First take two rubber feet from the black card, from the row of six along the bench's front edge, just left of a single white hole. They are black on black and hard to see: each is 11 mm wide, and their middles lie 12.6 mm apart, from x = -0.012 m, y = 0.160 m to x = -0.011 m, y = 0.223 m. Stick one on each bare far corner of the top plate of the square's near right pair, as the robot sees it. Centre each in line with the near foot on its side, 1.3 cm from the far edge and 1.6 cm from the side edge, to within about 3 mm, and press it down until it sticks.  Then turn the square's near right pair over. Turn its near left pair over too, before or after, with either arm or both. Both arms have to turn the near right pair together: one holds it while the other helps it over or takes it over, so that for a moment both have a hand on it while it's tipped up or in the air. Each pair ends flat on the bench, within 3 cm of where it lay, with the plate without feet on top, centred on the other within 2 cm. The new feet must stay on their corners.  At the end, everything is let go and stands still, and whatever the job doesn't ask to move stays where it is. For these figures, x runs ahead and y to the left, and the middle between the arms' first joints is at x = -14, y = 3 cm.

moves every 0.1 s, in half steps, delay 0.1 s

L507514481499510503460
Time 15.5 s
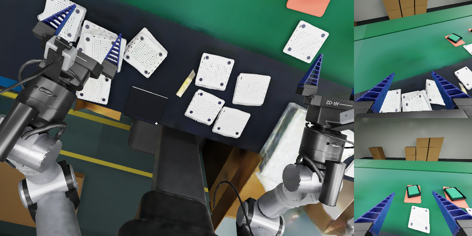C617 R596633215515527595599500484104e567628087 L460634235544558569583503445103e414620131

L513530462497518505460
L516542449496524508460
L518544444496526508460
L514540450495524506460
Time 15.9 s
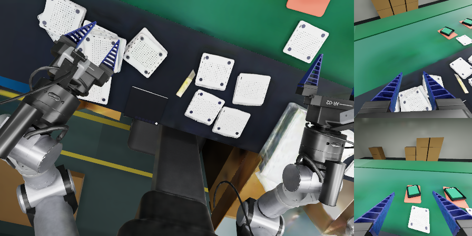C617 R596633215515527595599500484104e567628087 L464640227551561561574505433051e413619127

L515540447495524506475
L514542443496524508491
L512540446496522508500
L514536445498524507500
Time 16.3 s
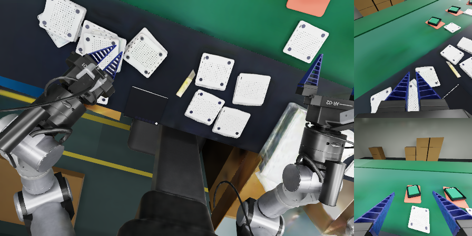C617 R596633215515527595599500484104e567628087 L467649215558565548559507420019e409618122

L517536440498526507500
L514534443495524506500
L514534443495524506500
L513538440496526508500
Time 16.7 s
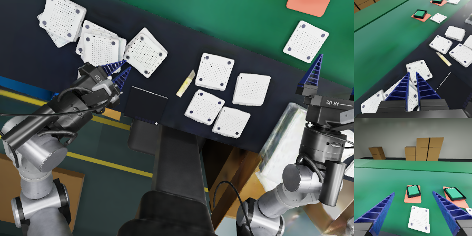C617 R596633215515527595599500484104e567628087 L471656204563568536543508410019e407616118

L513536441496524508500
L511532442496524508500
L513532435495526506500e474476496
L513530440495524506500e468474499
